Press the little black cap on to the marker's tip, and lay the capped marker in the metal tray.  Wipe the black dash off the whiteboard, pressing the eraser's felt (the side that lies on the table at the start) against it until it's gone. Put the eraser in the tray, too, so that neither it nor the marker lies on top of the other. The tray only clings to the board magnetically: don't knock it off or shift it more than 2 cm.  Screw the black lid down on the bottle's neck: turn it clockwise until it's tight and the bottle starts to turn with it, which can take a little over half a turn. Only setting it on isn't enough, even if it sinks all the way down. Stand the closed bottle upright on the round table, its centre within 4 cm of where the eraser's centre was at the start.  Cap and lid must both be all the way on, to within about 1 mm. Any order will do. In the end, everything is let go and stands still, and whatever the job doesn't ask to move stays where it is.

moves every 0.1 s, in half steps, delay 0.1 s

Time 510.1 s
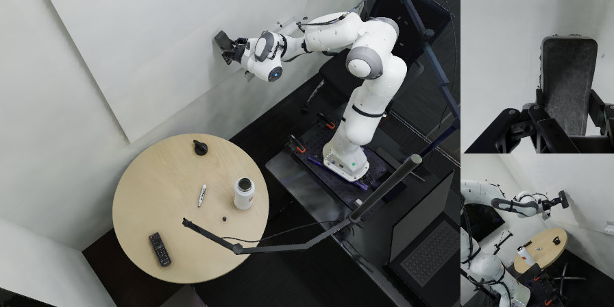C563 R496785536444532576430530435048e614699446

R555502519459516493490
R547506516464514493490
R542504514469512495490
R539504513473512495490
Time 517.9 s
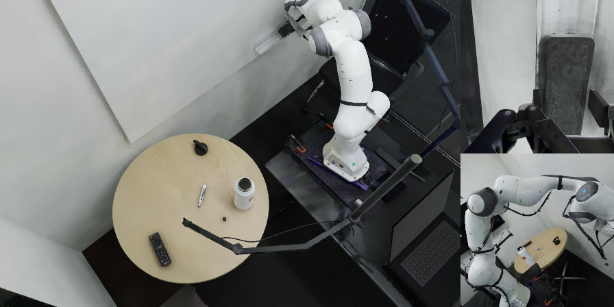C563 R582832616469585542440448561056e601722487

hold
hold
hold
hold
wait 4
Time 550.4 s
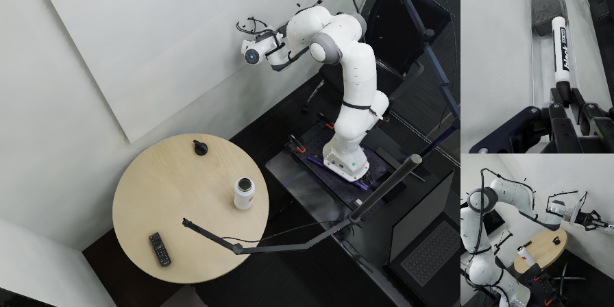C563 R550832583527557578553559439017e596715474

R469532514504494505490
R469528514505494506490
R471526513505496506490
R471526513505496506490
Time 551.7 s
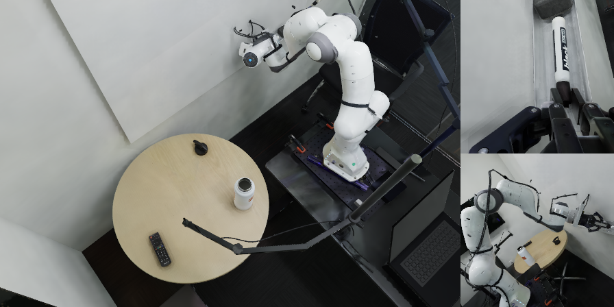C563 R546838586524556579552561441017e594719479

R504494498
R505494496
R505496496
R505496496
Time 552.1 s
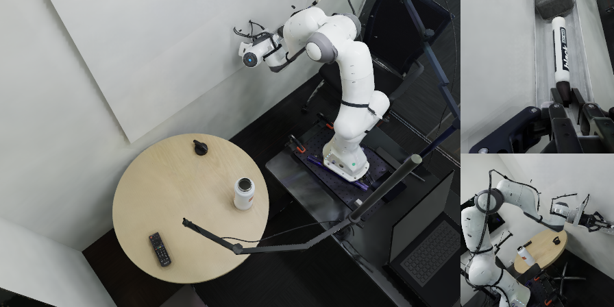C563 R546837586524556579552561441017e593720479

R503496496
R503496496
R503496496
R503496496
R503496496
R503498496
R503498496
R503500496
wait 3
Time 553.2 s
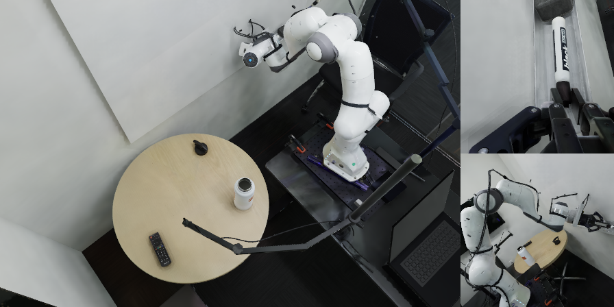C563 R546837586525556579553561441017e594719478

hold
hold
R500500500500500500514
R500500500500500500510
R500500500500500500510
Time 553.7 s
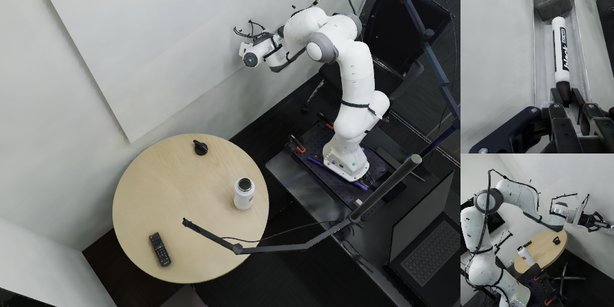C563 R546837586525556579553561441020e594719478

hold
hold
hold
hold
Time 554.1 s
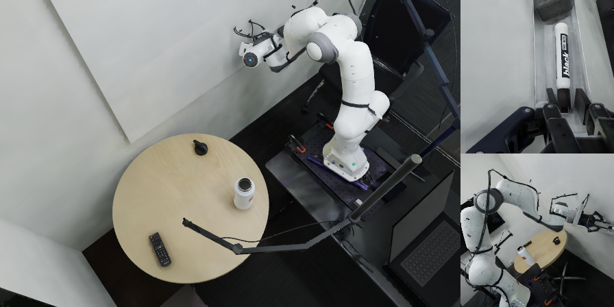C563 R546837586525556579553561441026e594719478

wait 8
R499488487
R497476475
R496454449
R494436426497498499500
R482430385488490492500
R473428352480482485500
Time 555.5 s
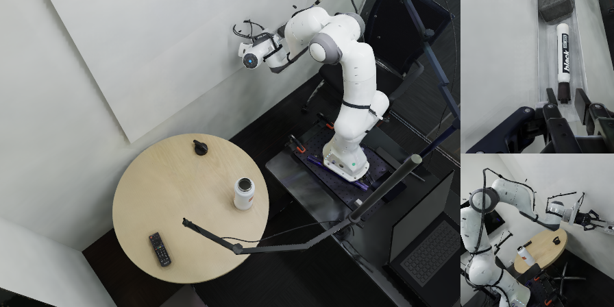C563 R545833581523555580553562442026e595716475

R462444337471470476500
R455458333466462470500
R454474340462458467500
R450484349462456465500
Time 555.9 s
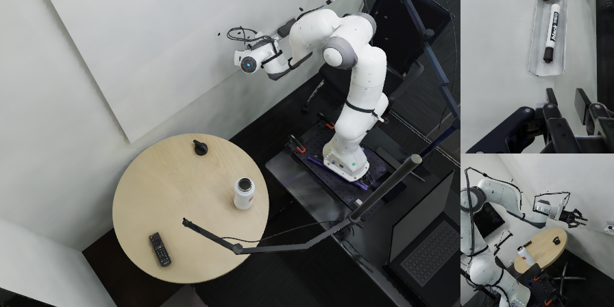C563 R536824557517563576568548445026e602706462

R446490355461456468500
R441492360461454468500
R434498359460452470500
R428502359460450470500
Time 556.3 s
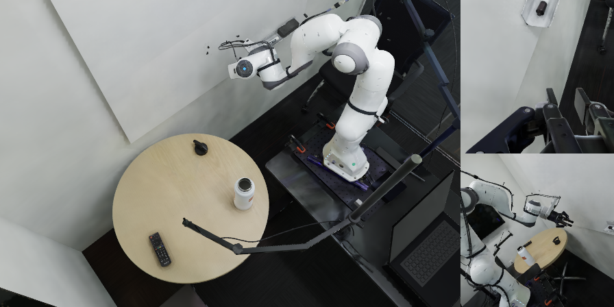C563 R528823534513573566586525455026e605703453

R420514356458446471500
R413524355458442471500
R404538359456438472500
R393552365457436474500
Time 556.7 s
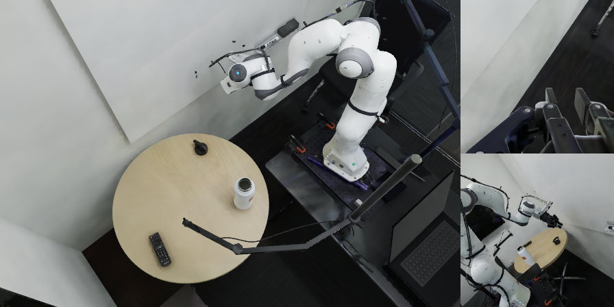C563 R519825514510582556597506474026e605702449

R379572373457434478500
R372592381458434480500
R365612391457434484500
R360624398457434487500
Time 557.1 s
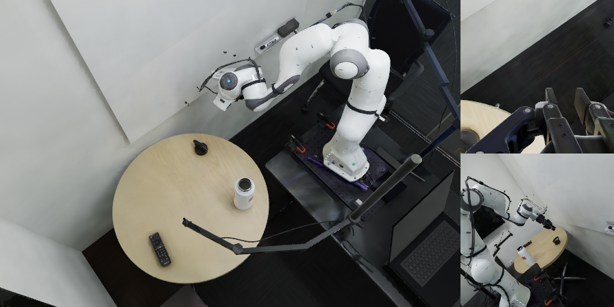C563 R504833491505591541599489513026e597706451

R359632405456436490500
R356636408456436492500
R354638409455438494500
R354638409456438496500
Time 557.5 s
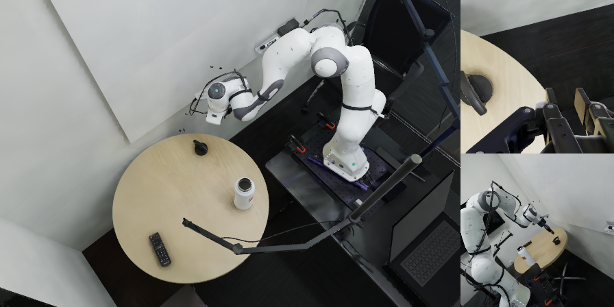C563 R489851476501596526587486547026e583717460

R365624419461446496500
R379608430464454499500
R399584450471466500500
R419562463476474500500
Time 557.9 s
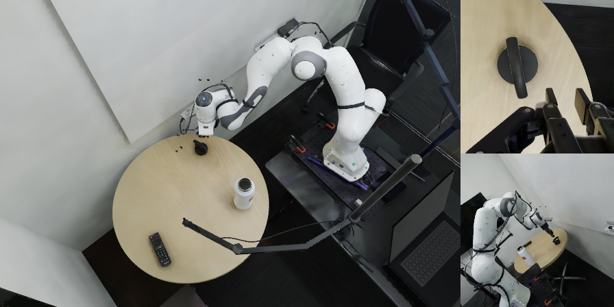C563 R475868464500599511570492571026e571733468

R436544477482482499500
R448530482484488499500
R459522488487492500500
R464518490488494499500
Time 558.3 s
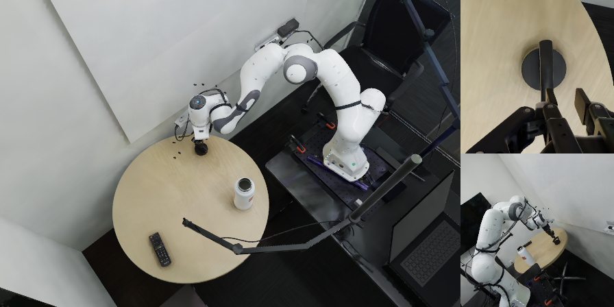C563 R468874460499600505562496578026e566742470

R472514493488496499500
R476510496490498498500
R480508496491500500500
R481506498491500500500
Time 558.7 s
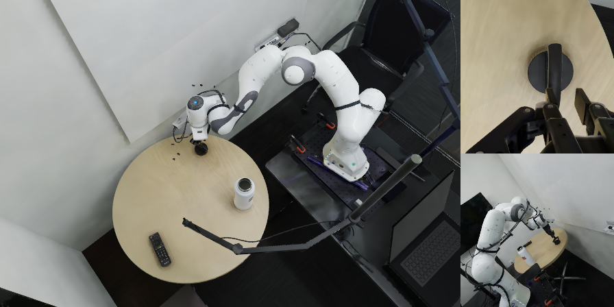C563 R466875459500600504560497580026e565745471

R483506497491500500500
R484506499491502500500
R487506500491502500500
R491506500494502501500
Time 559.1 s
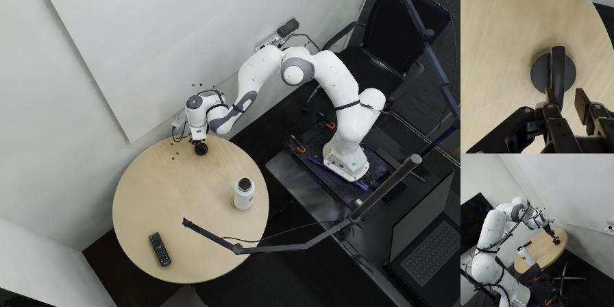C563 R465876459500600502560498580026e565746471

R496504500e496504497
hold
hold
R502498504
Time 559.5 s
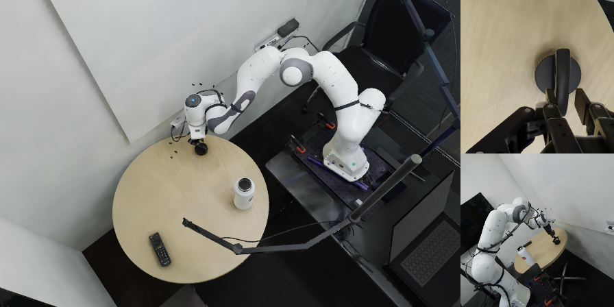C563 R464877458500600499561500580026e564748471

R502498504
R502498504
R502498504
hold
hold
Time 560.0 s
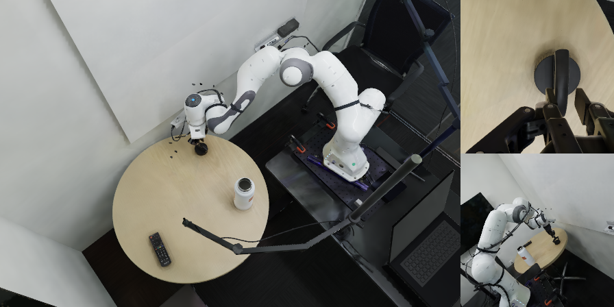C563 R464877459500600499561501579026e564748471

R502496499
R502494499
R504494500
R504496500
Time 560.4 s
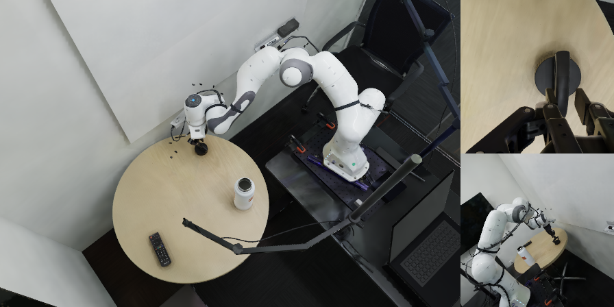C563 R464877459499600500561501580026e564748471

R504498500
R504500500
hold
hold
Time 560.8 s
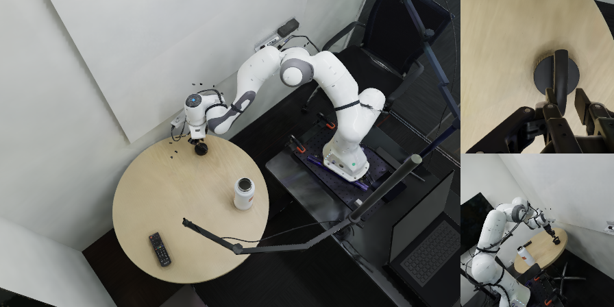C563 R464876459499600500560500580026e564747470

hold
hold
hold
R500510500500500500540
R498520501500498500540
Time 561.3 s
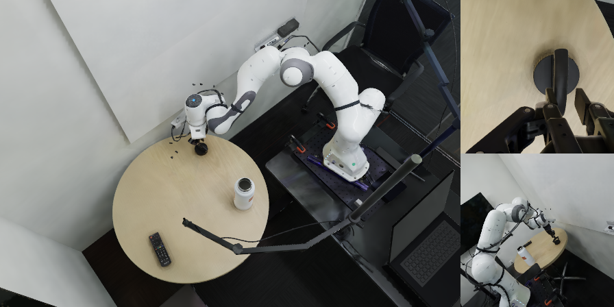C563 R464876459499600500560500580028e564747470

R498540501500498500540
R496560500500496500540
R492578497500496500540
R489592496500496500531
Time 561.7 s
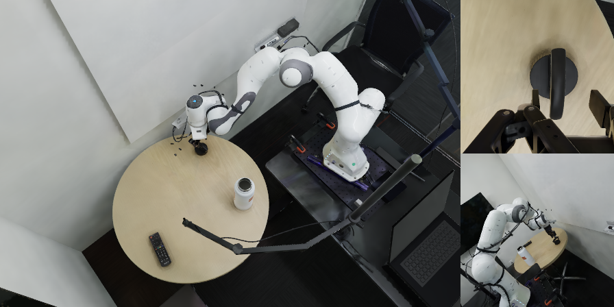C563 R465879459500600500560500580056e564747470

R484586499500496500522
R478576501501496502513
R478558504501496502505
R476546505
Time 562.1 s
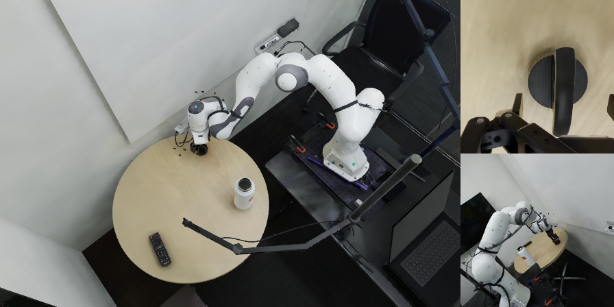C563 R467890458501600499560500580087e561754470

R478536504
R480530505504496503500
R482528504504496503500
R482526504504496503500
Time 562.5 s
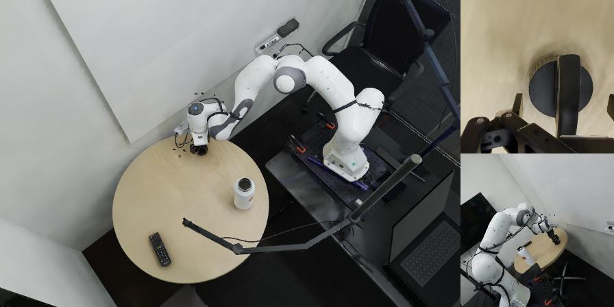C563 R466893458501600498560501580087e560757470

R484524503504496503500
R484522503
R484520503
R484520503
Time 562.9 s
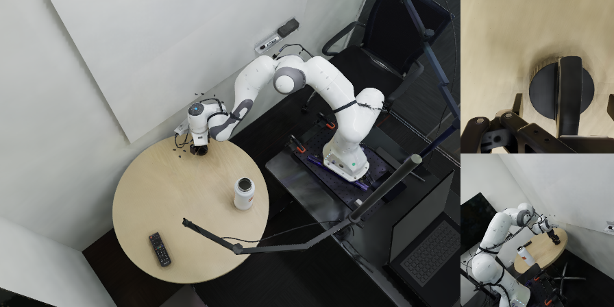C563 R466893458501600498560501580087e560758470

R484520503
R487518501
R491514500
R494506501
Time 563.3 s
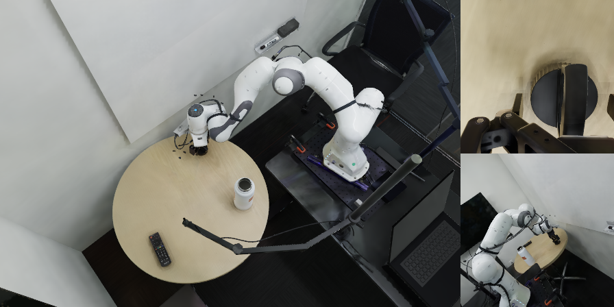C563 R465895459500600500559500581087e559760470

hold
R500496500
R504494498
R505496497
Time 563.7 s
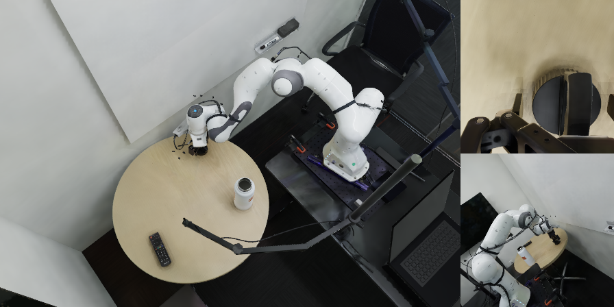C563 R464896459499600500559500581087e559761470

R505496497
R505496497
R505496497
R506496499
R507496501
R507498501
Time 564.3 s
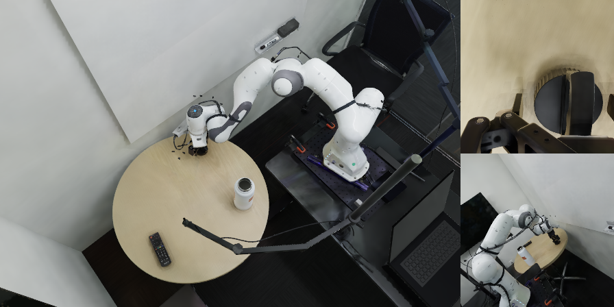C563 R463896459499600500558501581087e559761470

R505496502
R504496500
R504496500
R503496501
R504496503
R504496503
R503498501
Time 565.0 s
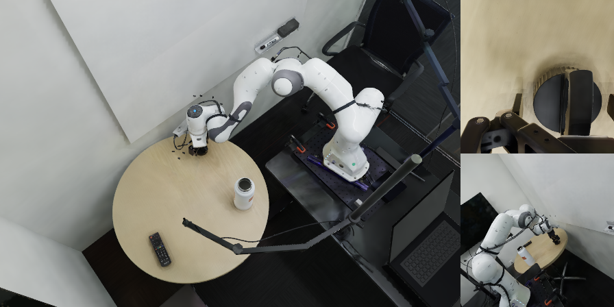C563 R464896459500600500559500581087e559761470

hold
hold
hold
hold
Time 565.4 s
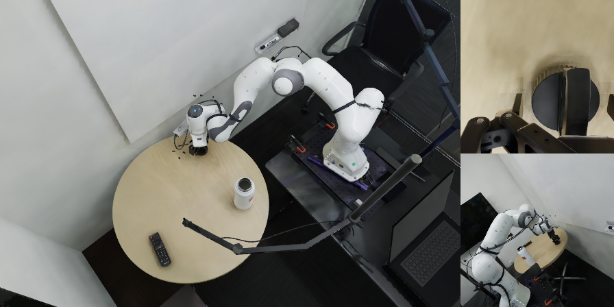C563 R464896459500600500559500581087e559761470

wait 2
R498500501500500500460
R498500501500500500460
R498500501500500500460
R498500501500500500460
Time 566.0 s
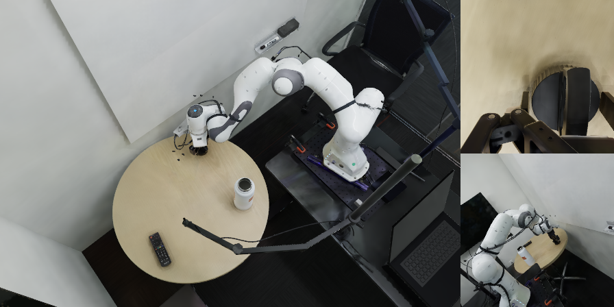C563 R464896459500600500559500581072e559761470

R500502500500500500460
R500502500500500500460
R500490500500500500460
R500478500
